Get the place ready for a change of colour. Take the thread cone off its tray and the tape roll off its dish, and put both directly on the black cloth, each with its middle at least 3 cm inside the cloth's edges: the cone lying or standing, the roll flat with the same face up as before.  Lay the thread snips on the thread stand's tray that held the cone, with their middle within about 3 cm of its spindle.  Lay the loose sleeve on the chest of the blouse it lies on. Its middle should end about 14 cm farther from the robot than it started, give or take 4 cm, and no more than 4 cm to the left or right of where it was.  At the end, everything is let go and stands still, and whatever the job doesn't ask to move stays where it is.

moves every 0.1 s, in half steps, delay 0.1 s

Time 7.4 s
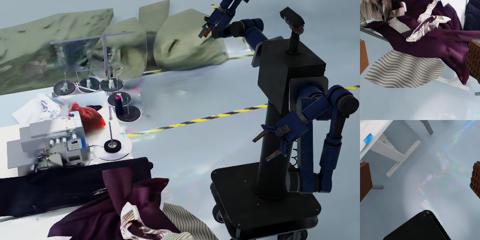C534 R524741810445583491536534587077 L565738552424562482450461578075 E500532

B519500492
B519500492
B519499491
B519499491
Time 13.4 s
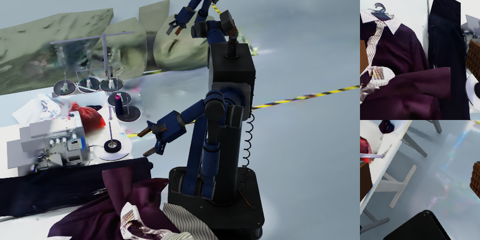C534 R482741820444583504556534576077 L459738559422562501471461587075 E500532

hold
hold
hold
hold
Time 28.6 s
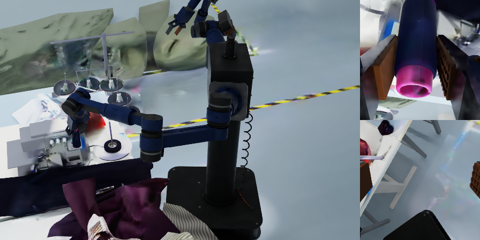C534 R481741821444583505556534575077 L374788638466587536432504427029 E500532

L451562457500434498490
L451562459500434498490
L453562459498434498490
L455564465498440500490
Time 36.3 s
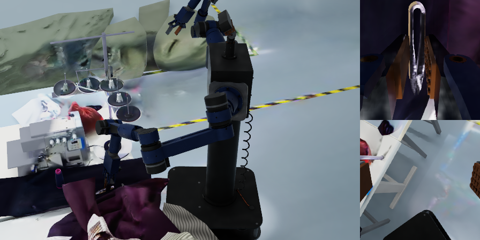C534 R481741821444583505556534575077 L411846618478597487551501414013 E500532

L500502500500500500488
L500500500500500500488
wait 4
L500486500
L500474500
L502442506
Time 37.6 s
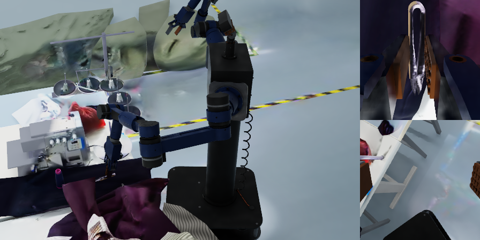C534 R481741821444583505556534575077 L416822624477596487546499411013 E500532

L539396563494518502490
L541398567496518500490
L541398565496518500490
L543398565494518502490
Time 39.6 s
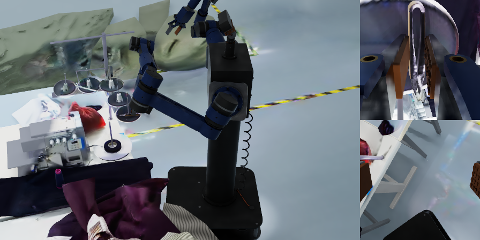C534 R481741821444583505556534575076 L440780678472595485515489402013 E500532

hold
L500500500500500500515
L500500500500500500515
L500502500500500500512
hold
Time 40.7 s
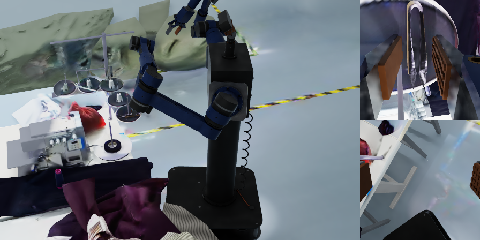C534 R481741821444583505556534575076 L441779678472595485515489402025 E500532

L510450492502506502500
L495470466504518504510
L479494442506528506510
L464508411510538508507
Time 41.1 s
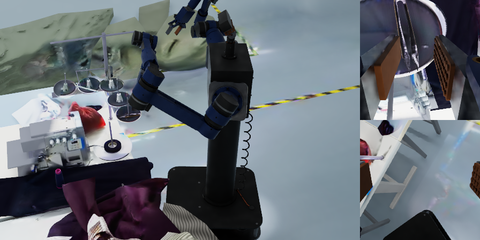C534 R481741821444583505557534575076 L441771674469594490505492400031 E500532

L456518391512548510500
L454524385512550510500
L454528387514550510500
L455542417514550510500
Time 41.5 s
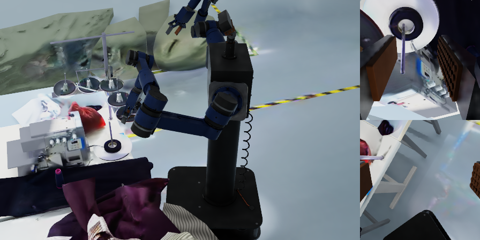C534 R481741821444583505557534575077 L432775653462592513466499406034 E500532

L457554439514548508500
L462576483512548508500
L462592517512548508500
L472592534510544506500
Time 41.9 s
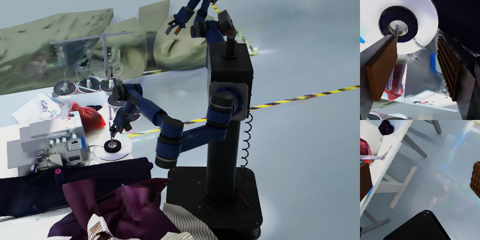C534 R481741820444583505556534576077 L422791647466585540427503432034 E500532

L477588538510536504500
L488562530506526504500
L494540518504512500500
L498518510502506500500
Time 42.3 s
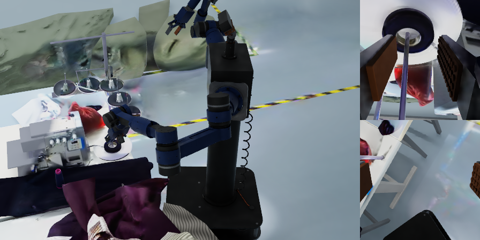C534 R481741820444583505556534576077 L418803653472582550415503447034 E500532

L500506500
hold
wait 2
L494508506500492498500
L490516512500482498500
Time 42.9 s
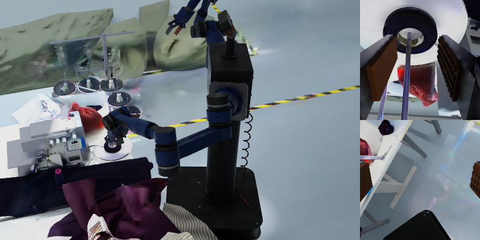C534 R481741820444583505556534576077 L418805654473582550415504447034 E500532

L484532522500468498500
L476544530498456498500
L478544532498470500500
L482542532498484500500
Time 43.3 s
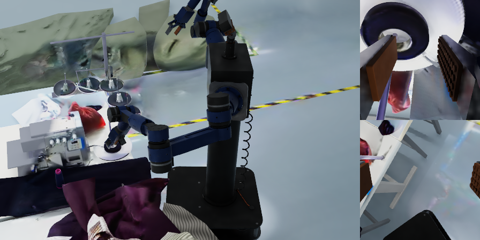C534 R481741820444583505556534576077 L412813659461582541433505426034 E500532

L484540524500490498500
L484538522
L488532514
L490528512
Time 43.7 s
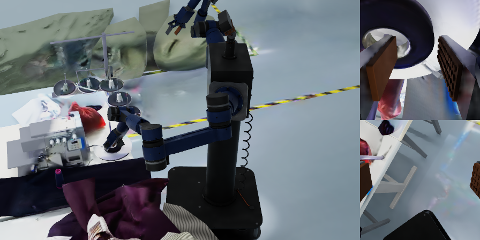C534 R481741821444583505556534576077 L409821663460583539437506423034 E500532

L494516508500500500465
L500504502500500500465
L500500500500500500474
L500500500500500500474
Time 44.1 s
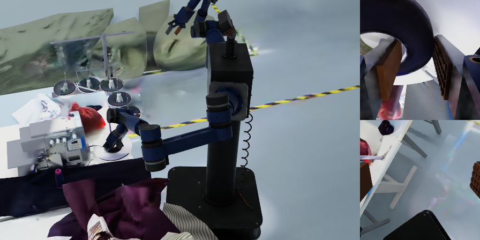C534 R481741821444583505556534576076 L408823664460583539437506423026 E500532

L500500500500500500474
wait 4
L496488498
L492476496
L490460496
L488450494
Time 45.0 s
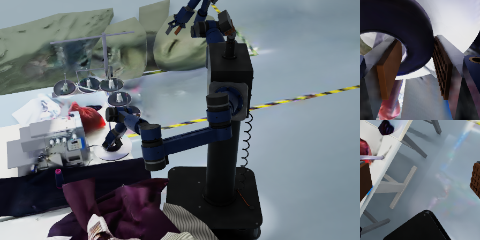C534 R481741821444583505556534576076 L407819664460583539437506423026 E500532

L488430494
L492416494
L492406494
L492400494
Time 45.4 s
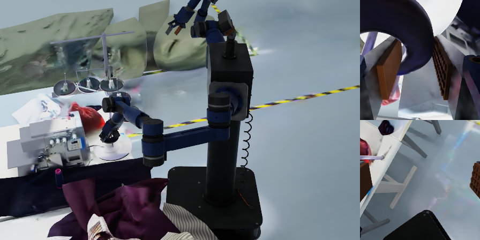C534 R481741821444583505556534576076 L405804662460583539437506423026 E500532

L494400496
L494402496
L490424488
L488444482
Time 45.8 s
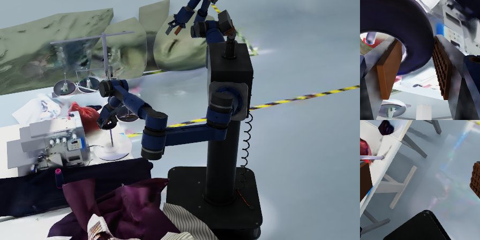C534 R481741821444583505556534576076 L405784661460583539437506423026 E500532

L475474456
L465496435
L461522429498488500490
L463542435498480500490
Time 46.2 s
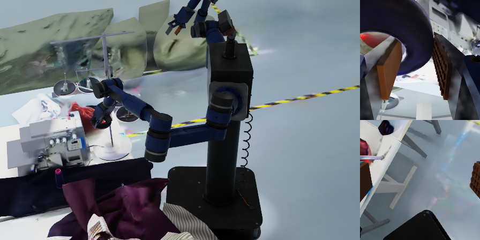C534 R481741821444583505556534575077 L398780649458583537439505421026 E500532

L465574445498466498490
L467600450496454498490
L471610456496454500490
L471614456494452498490
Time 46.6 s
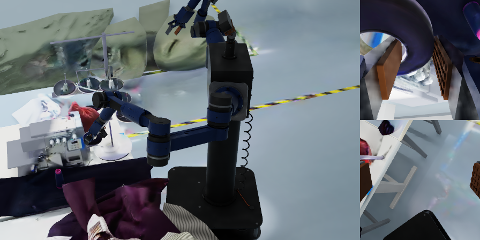C534 R481741820444583505556534576076 L391796638450583523463504407026 E500532

L473616456494452498490
L473612462496454498490
L482598472496466498490
L490582484498478500490
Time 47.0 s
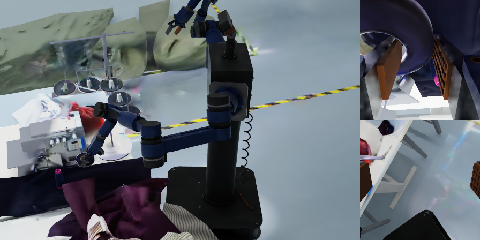C534 R481741820444583505556534576076 L383822628446584500502501400026 E500532

L494564490500486500490
L498554494498492498490
L498552496
L502552498
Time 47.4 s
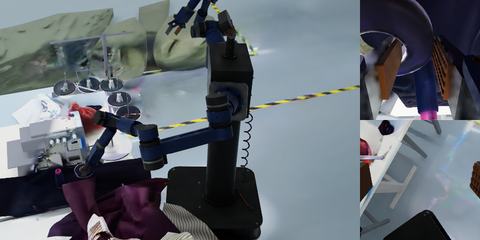C534 R481741820444583505556534576076 L382834626447585495509500400026 E500532

L502542498
L502534500
L502518500
L502504500
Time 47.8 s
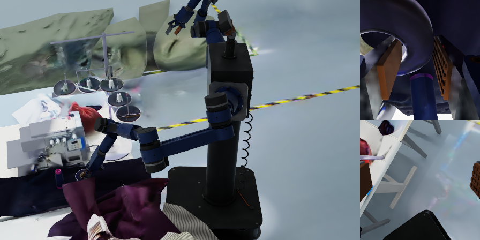C534 R481741820444583505556534576076 L383841626447585495509500400026 E500532

hold
hold
L500500500500498500514
L500500500500498500510
L500502502500500500509
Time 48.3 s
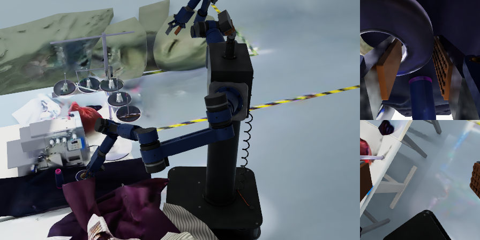C534 R481741820444583505556534576076 L383841626447585495510500401030 E500532

hold
hold
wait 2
L506490500
L510480500
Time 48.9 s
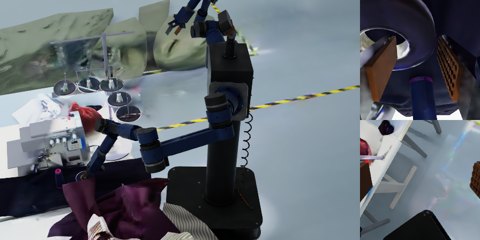C534 R481741820444583505556534576076 L383841626447585495510500401035 E500532

L520464502
L530452504
L532438504
L534430504
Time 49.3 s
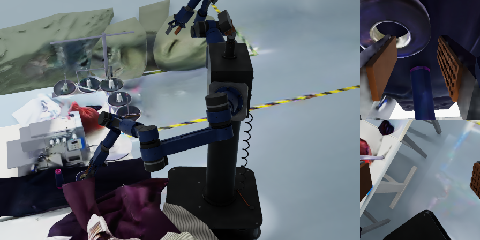C534 R481741820444583505556534576076 L389831626447585494510500401035 E500532

L540414503
L546402503
L540412503
L532426504
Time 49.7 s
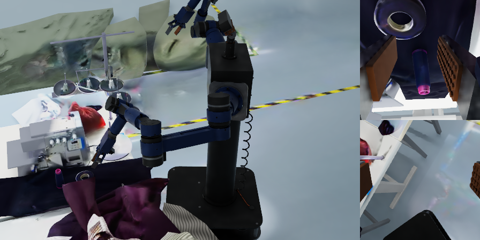C534 R481741820444583505556534576076 L398814627447585494510500401035 E500532

L522448506
L512468502
L504486500
hold
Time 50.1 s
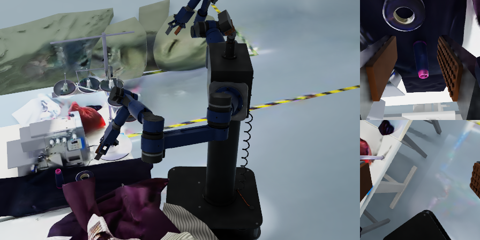C534 R481741820444583505556534576076 L402805627447585495510500401035 E500532

hold
hold
hold
hold
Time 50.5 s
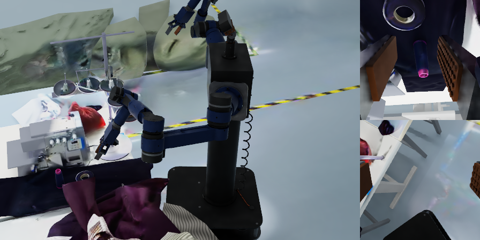C534 R481741820444583505556534576076 L402804627447585495510500401035 E500532

hold
hold
hold
hold
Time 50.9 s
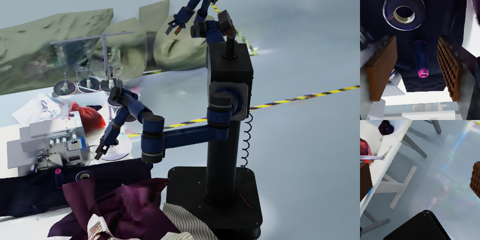C534 R481741820444583505556534576076 L402804627447585495510500401035 E500532

hold
hold
hold
hold
